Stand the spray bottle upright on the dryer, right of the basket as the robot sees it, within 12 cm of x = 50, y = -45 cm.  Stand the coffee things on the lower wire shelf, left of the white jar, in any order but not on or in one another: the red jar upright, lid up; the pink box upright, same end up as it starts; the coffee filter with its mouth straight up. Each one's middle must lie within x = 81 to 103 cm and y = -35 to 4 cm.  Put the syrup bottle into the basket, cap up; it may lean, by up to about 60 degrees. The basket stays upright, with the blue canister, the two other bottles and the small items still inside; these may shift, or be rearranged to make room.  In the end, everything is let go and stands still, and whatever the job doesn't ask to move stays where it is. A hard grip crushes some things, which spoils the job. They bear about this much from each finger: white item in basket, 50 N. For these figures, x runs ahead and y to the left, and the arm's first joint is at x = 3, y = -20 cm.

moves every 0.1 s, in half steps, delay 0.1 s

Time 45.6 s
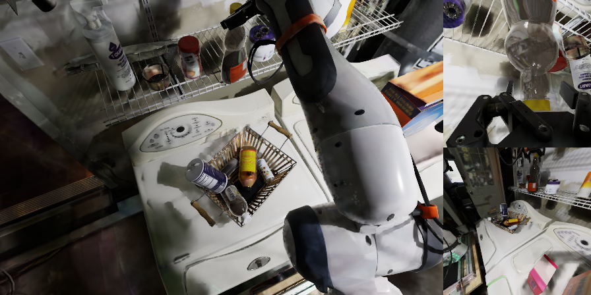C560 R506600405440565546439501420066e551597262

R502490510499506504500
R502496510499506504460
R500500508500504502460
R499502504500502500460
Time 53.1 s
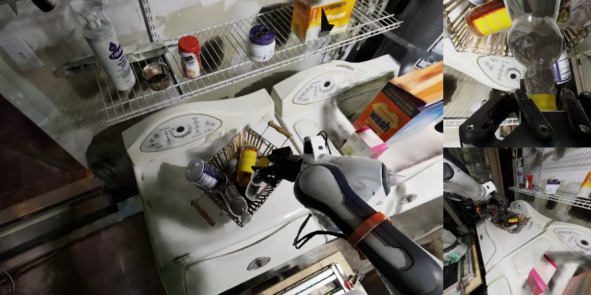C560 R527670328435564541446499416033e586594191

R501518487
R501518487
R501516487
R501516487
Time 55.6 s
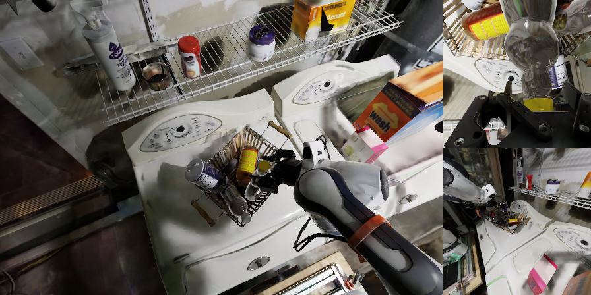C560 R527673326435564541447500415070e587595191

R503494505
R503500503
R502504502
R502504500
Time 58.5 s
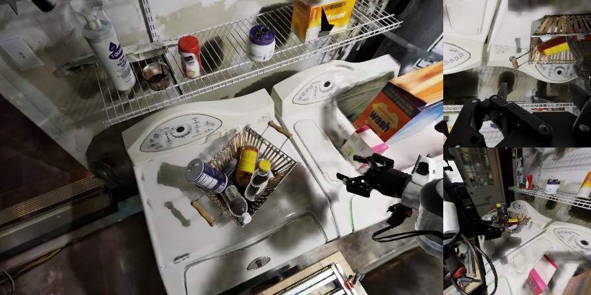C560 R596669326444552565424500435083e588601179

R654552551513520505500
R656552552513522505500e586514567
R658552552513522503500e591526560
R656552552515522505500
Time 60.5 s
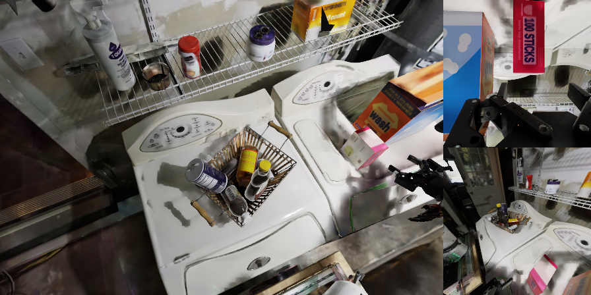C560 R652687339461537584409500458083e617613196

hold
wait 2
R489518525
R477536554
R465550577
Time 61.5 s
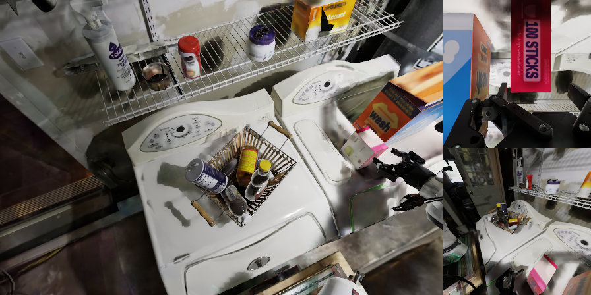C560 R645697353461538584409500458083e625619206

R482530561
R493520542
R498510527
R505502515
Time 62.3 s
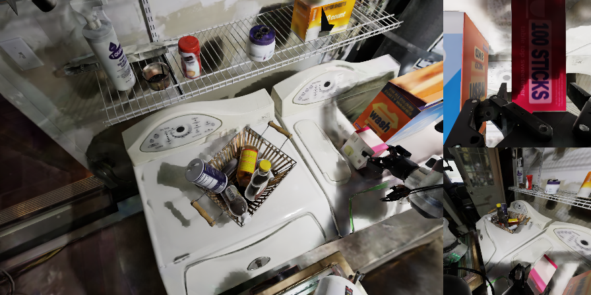C560 R643701360461537584409500458083e629624211

R499500506
R499502504500498500460
R499502504500498500460
R500502502500498500460
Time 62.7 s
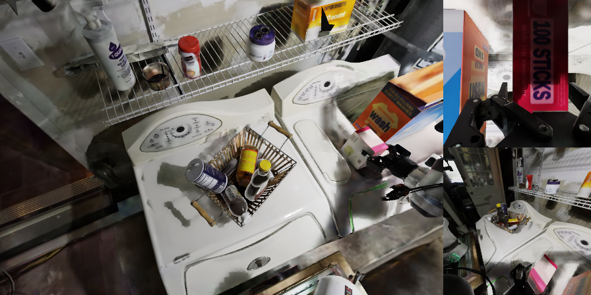C560 R643701361461537584409500458071e629624212

R500500500500500500460
R500498498500500500460
R497500497500498500460
R497500497500498500460
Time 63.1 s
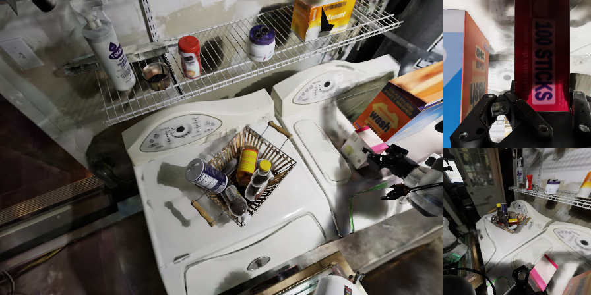C560 R643701362461537584409500458057e630624212

R497500497500498500460
hold
hold
hold
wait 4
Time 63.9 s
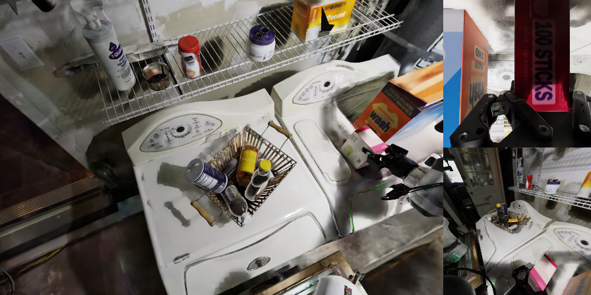C560 R643701362461537584409500458057e630624212

hold
R500466498
R500430498
R480400502
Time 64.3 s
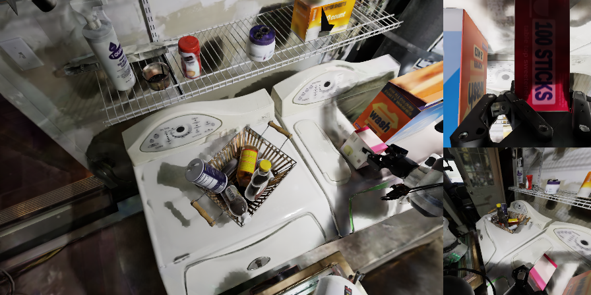C560 R643700361460536584410500457057e629624212

R460380506
R417382512494504499490
R377394516490506500490
R352410517488508501490
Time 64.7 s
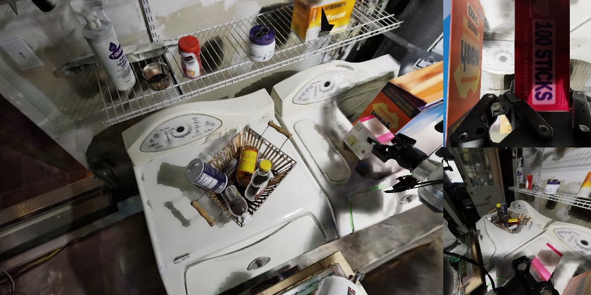C560 R635680364459532585410502456056e624617209

R344422517488508501490e441436494
R344426515487510499490e446444497
R350426514488510501490
R353424513490510502490
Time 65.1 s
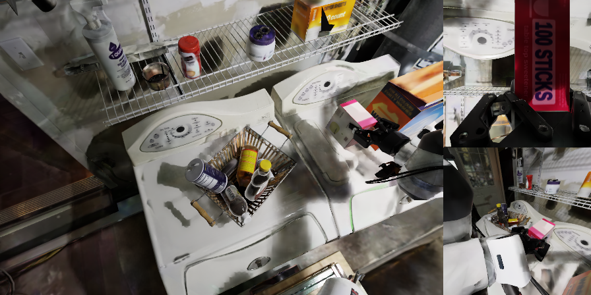C560 R614667368459534585410502456056e618610209

R356424515492510502490
R358424516492512500490
R358424516492512500490
R357424520492512500490
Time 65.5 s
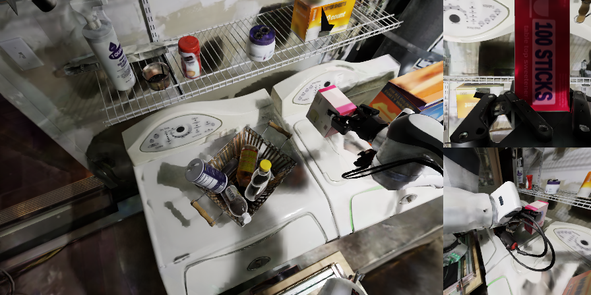C560 R588651372459534585410502456056e611604211

R356426523492512500490
R356428527492512500490
R357426531492512502490
R358422535492514502490
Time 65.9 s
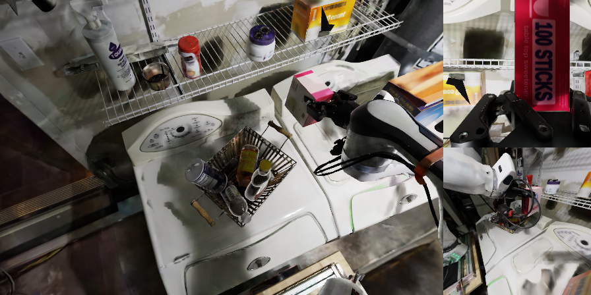C560 R565638374459535584410502456056e601596214

R361418538494514501490
R362422544494516499490
R364428552494516499490
R370444573494516499490
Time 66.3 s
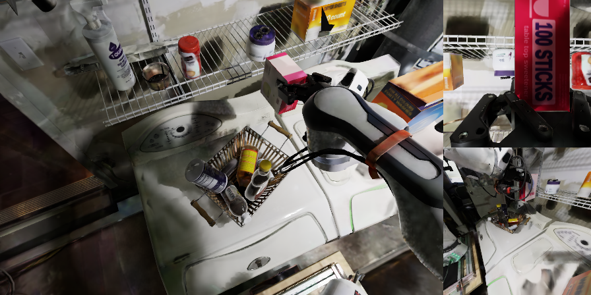C560 R545625377460535585410501457056e587590217

R376460590494514501490
R386482617494514501490
R394494637494512501490
R405504647497512503490
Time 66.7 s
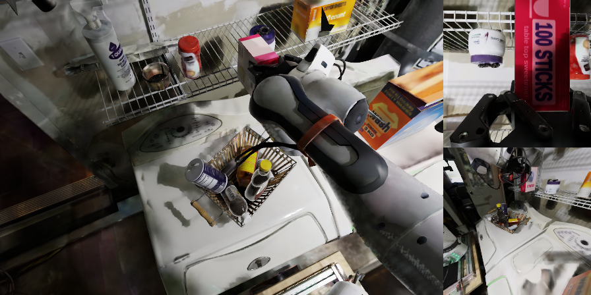C560 R524617388463537585409501459056e567586228

R410510650497510503490
R415512645499510504490
R419514638499508504490
R435516616501508506490
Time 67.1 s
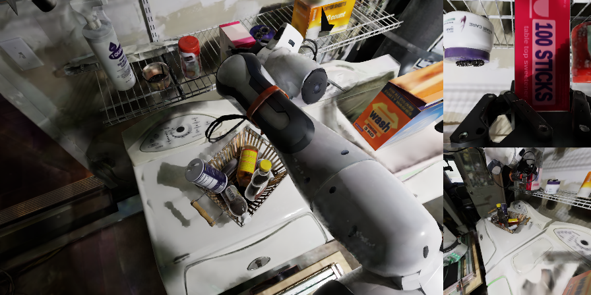C560 R511619406464539585408502460056e551589242

R449518595501508506490
R467522566499508506490
R479524543500506508490
R489524527500504508490
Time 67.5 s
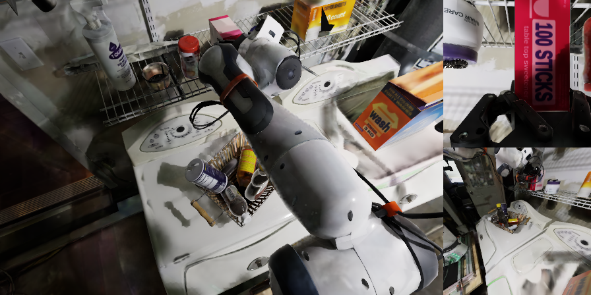C560 R505622415466539586408503462056e543594251

R494522518500504508490
R494518511501502506490
R492518510
R491516508
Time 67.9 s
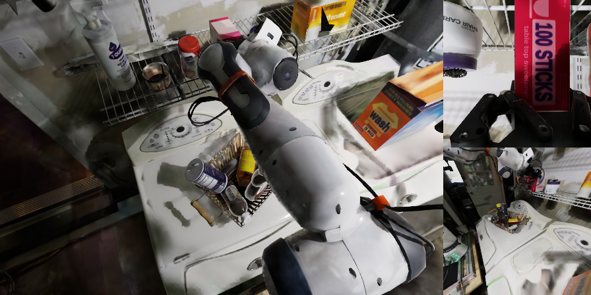C560 R506624417466539586407501463056e541595254

R491516508
R491514508
R491514508
R491514508
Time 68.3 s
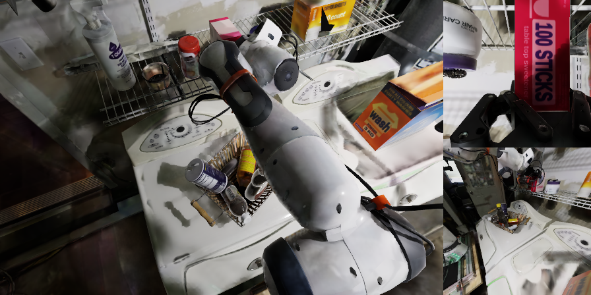C560 R506624417465538586407501462056e541595254

R491514506
R493514506
R495514505
R497514503
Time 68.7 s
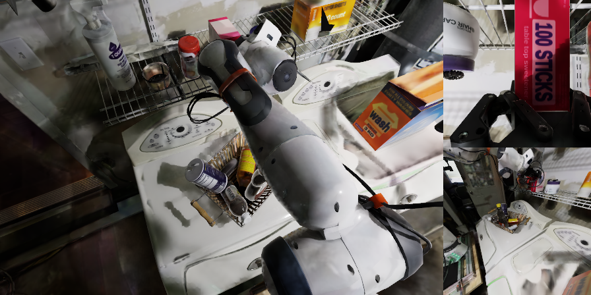C560 R505625418465537586407500463056e541595255

R498512502
R500514500
R502514500
R502514500
R500506498498502498527
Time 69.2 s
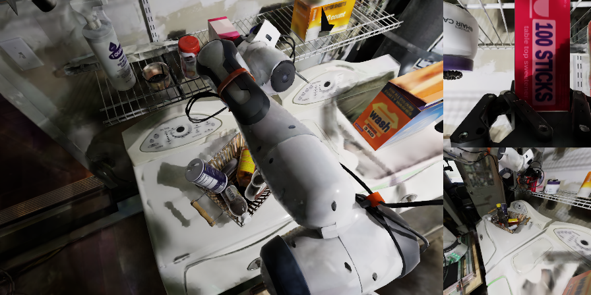C560 R504625418466537586407500463056e541596255

R499500496498500498527
R499500494498500498527
R501498494498502500522
R501488494498502502513
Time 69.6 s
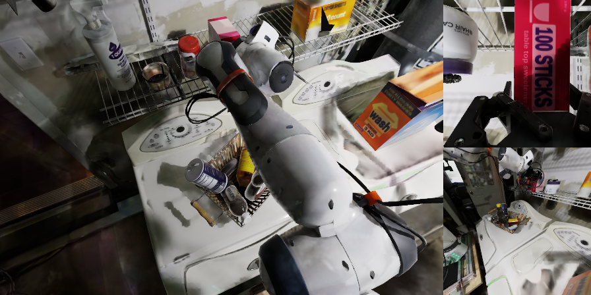C560 R504626418466538586407501463076e540596255

R502482491
R502480491
R502480491
R504480491
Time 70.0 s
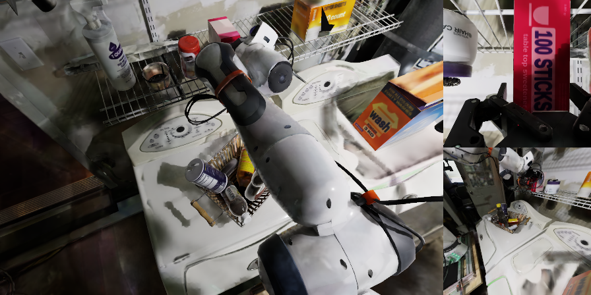C560 R504627418466538586407501463084e540596256

R504482491
R504488491
R503496493
R501504494
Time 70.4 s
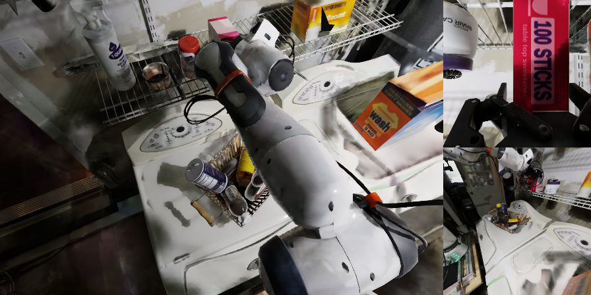C560 R504624418467537587407500464084e540596255

R501508494
R501508496
R500504498
hold
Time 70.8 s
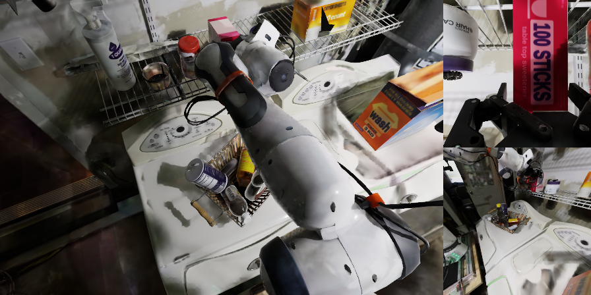C560 R504625417466538586407499464084e540596254

hold
hold
R511488473
R521476446
R533460413
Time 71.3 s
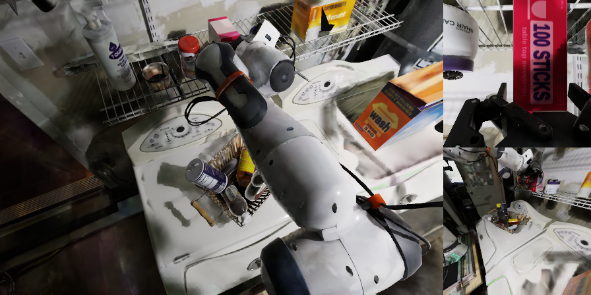C560 R505624416467538586407500464084e543594251

R541446387
R546440370
R535456388
R541454375
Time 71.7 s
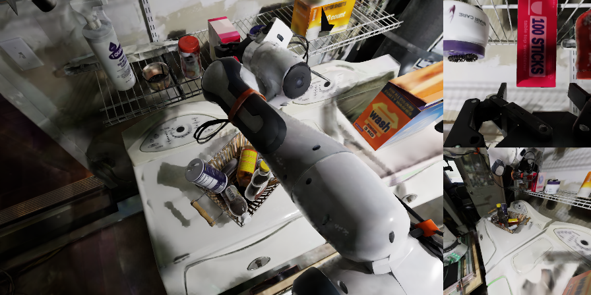C560 R511615402468538587407501465084e553589241

R487468413494488501500
R437474446492482500500
R387480479490472502500
R358482504490466502500
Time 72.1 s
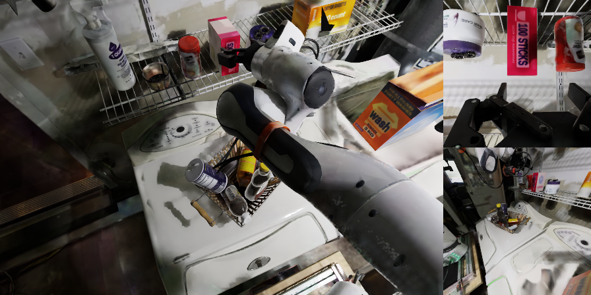C560 R508611391462541583409499459084e562586232

R340474518497460505500
R335466531503456505500
R329456535512452510500
R324452536519450512500
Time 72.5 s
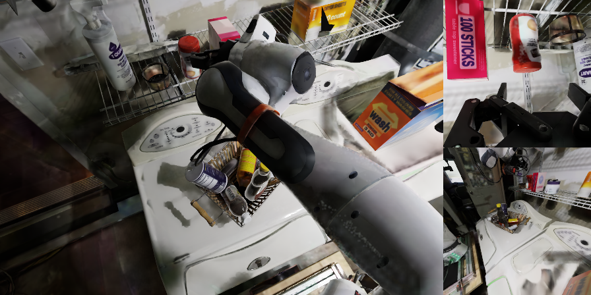C560 R483610388441542569422491439084e556587236

R318444531526448517500
R316440527531446520500
R313434524538448527500
R312430522544448532500
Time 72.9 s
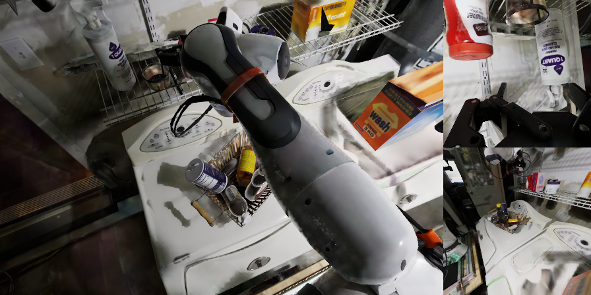C560 R457604386420528552443489418084e545590243

R345440523541460528500e431552587
R379452528536470525500e445550579
R427466532526484517500
R462474533519492512500
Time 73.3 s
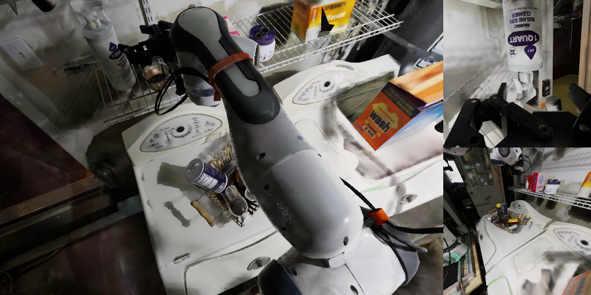C560 R438598385409511539460496408084e538594250

R482478530512496508500
R489480525510498506500
R491484522510498506500
R490488521507498505500
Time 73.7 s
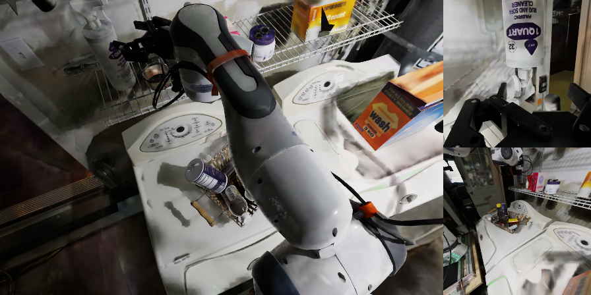C560 R437596386408508538461498408084e537596253

R490494521507500505500
R493496516
R494496510
R497496503
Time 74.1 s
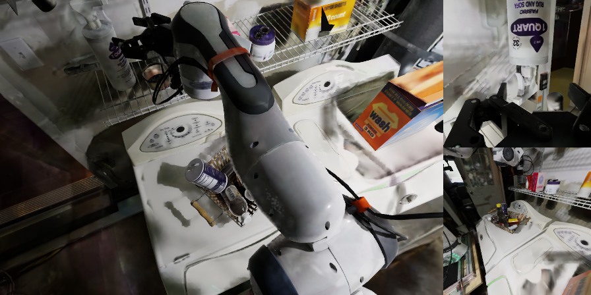C560 R436596389408505539461500408084e536597255

R500496498
R501496496
R503500495
R503502495
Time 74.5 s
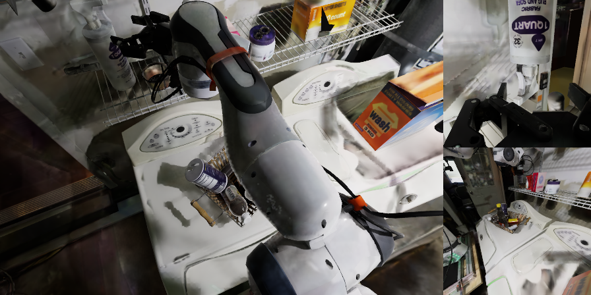C560 R435595389408505538462500408084e535598256

R503502495
R503502495
R503502495
R503502495
R503502495
R503502495
R503502495
R503502495
R503502495
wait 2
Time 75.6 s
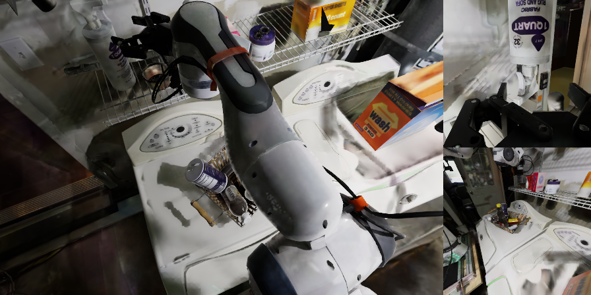C560 R436595389408505539461500408084e535597255

hold
hold
hold
hold
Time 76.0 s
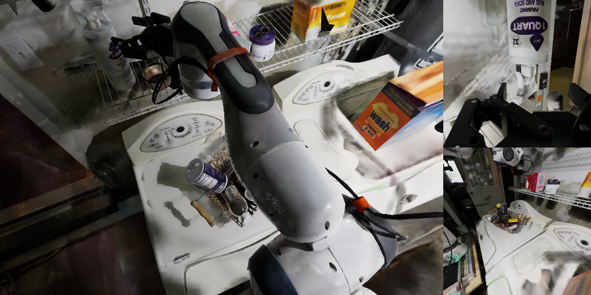C560 R436595388408505538462500408084e535598255

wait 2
R463498520500494498500
R426498536500488498500
R398500550500486498500
R382506560498486498500
R385514564497490497500
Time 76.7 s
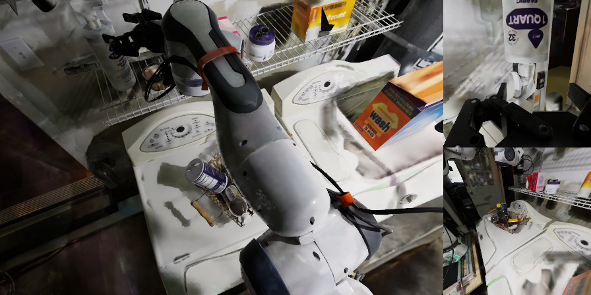C560 R429594390407504535465500406084e532602259

R394514560497492497500
R424508547498494498500
R452504535
R475502526
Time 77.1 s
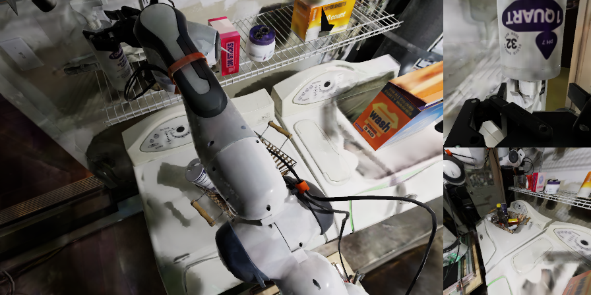C560 R416596395406504533467500406084e523614269

R486500519
R491500514
R489500506
R487492499500496498460
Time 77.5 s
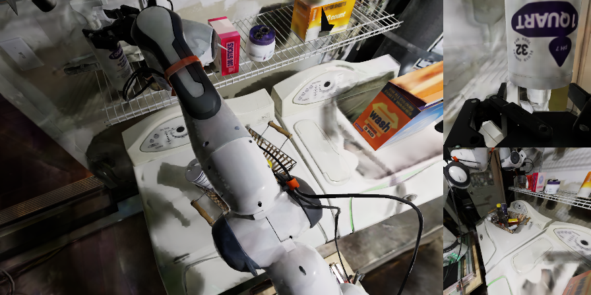C560 R414598399406506533467499406084e521620273

R486482493500496500460
R492480491502498500460
R497484495502500502460
R499488494502500502460
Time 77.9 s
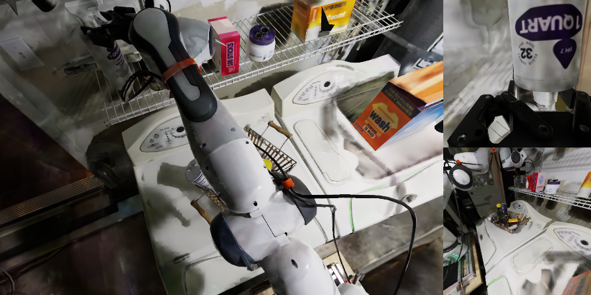C560 R413597399405507532468499405058e520622275

R499490494500500502460
R499492494500500502460
R501494496500500502466
R502494498500500502468
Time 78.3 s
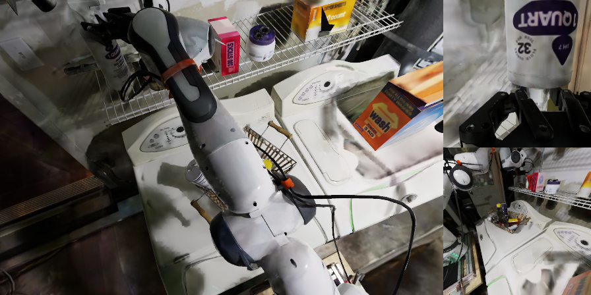C560 R412597398405506532468500405033e520623275

R502494498500500502468
R502494498500500502468
R502494498
R502494498
R502494498
R502494498
R502494498
R502494498
R502494498
R502494498
R502494498
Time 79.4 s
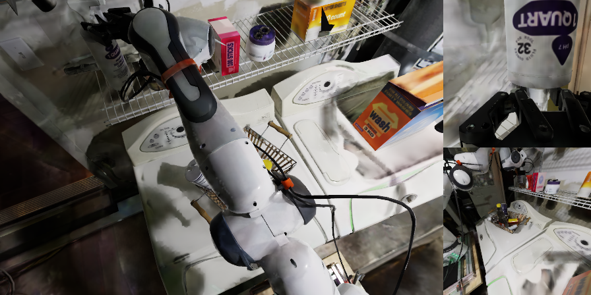C560 R412597399405506531468499405033e520622275

R506482489
R510468479
R526468447500502500490
R527474437
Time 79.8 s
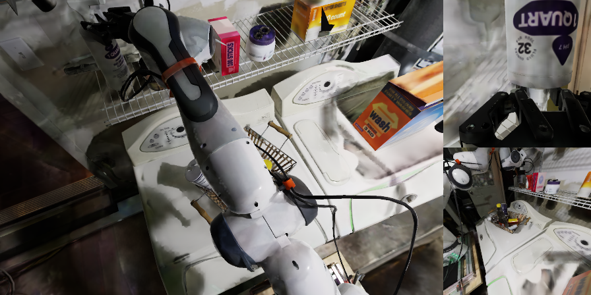C560 R413595397405506531468500405033e521618272

R544484401500506500490
R560492369500506500490
R574502341498508498490
R587516322495508497490
